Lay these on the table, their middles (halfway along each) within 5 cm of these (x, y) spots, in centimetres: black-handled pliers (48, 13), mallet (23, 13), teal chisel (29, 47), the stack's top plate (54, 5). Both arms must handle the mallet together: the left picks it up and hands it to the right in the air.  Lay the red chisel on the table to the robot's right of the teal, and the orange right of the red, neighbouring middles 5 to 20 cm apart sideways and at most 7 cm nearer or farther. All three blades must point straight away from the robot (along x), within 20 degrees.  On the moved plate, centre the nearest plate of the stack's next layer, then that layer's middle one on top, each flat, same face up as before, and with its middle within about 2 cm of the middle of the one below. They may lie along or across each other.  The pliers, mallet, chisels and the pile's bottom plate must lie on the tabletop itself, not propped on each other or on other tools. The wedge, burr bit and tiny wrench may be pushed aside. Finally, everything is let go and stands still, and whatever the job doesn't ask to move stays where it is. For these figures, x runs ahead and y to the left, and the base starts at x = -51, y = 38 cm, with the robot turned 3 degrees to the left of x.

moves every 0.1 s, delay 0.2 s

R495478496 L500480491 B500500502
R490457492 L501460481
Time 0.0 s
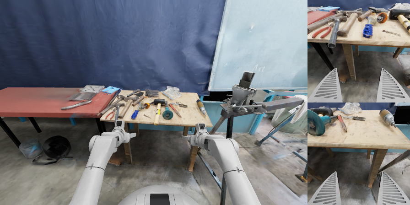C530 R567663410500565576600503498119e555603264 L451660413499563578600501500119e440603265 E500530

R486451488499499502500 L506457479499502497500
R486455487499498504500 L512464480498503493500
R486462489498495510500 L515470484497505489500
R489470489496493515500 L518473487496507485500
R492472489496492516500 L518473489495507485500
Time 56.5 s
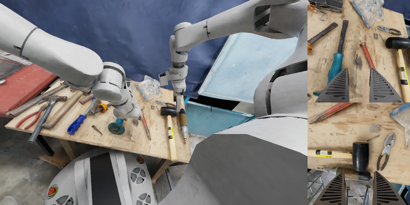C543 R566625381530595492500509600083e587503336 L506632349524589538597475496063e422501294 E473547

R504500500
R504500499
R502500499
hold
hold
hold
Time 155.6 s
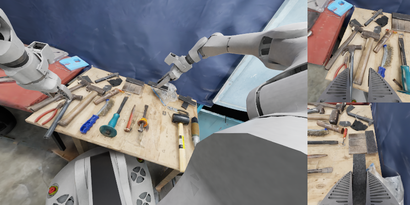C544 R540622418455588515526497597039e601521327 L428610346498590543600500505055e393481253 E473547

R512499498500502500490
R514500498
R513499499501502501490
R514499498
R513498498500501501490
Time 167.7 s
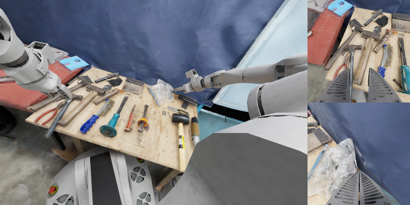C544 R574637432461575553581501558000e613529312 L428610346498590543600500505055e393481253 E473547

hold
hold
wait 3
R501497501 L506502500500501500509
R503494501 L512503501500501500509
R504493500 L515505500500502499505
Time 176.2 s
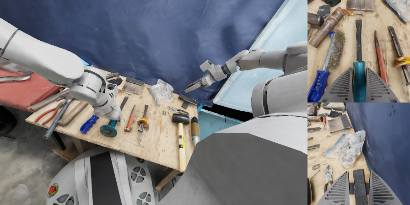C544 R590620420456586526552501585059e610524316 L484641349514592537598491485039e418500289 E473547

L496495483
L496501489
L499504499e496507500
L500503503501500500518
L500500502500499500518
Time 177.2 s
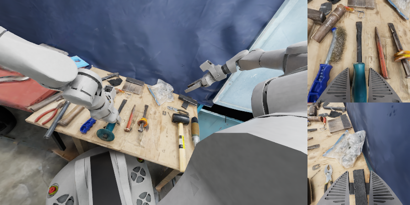C544 R590620420456586526552501585059e610524316 L482641344514592537598491485055e415498286 E473547

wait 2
L500477500
L500453500
L485447503502500501500
L470453504503499502500
L464468504502498502500
L463481503502498502500
L464487502502498502500
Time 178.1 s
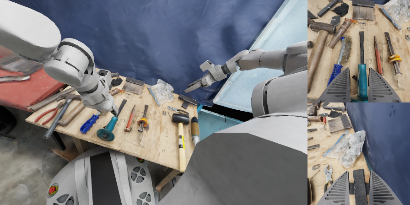C544 R590620420456586526552501585059e610524316 L472621344511592538599493487055e409486277 E473547

L478491502
L478491502502499501500e487498486
L470490501502499502500
L466490502502498502500
L478491502
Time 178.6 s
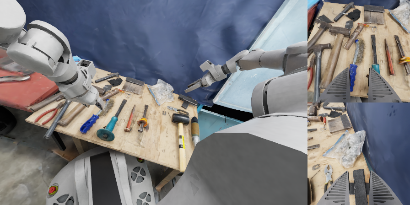C544 R590620420456586526552501585059e610524316 L457616345507591541599497490055e402483268 E473547

L483492501501499501500
L482493501
L483493502501499501500
L485494503
L488495502
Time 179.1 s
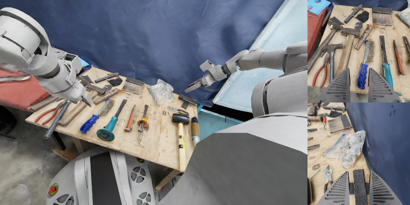C544 R590620420456586526552501585059e610524316 L448614345505591542600498492055e398481263 E473547

L490495502502500501500
L492496502
L494497501
L495497501
L495497501
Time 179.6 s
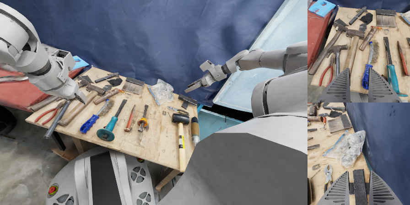C544 R590620420456586526552501585059e610524316 L444613345504590543600500492055e397481260 E473547

L494497502501499500500
L494497502
L497498502
L499498501
L499498501
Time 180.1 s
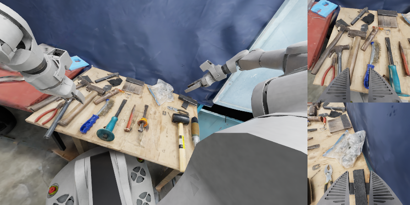C544 R590620420456586526552501585059e610524316 L442612345504590543600499493055e396481258 E473547

L499498501
hold
hold
hold
hold
hold
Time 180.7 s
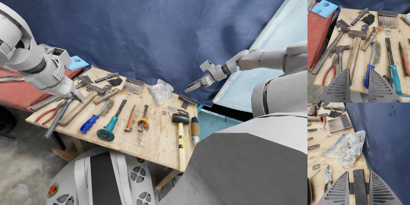C544 R590620420456586526552501585059e610524316 L442612346503590543600500493055e396481258 E473547

hold
hold
hold
hold
hold
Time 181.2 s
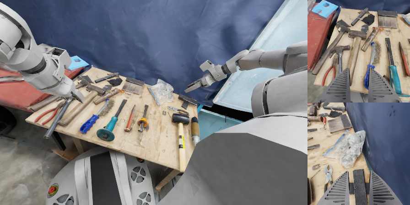C544 R590620420456586526552501585059e610524316 L442611346503590544600500493055e396481258 E473547

hold
hold
hold
hold
hold
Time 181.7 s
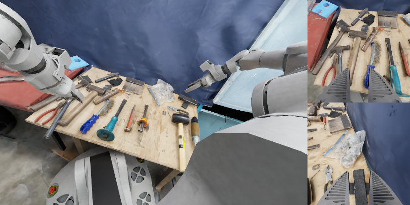C544 R590620420456586526552501585059e610524316 L442611346503590544600500493055e396481258 E473547

done
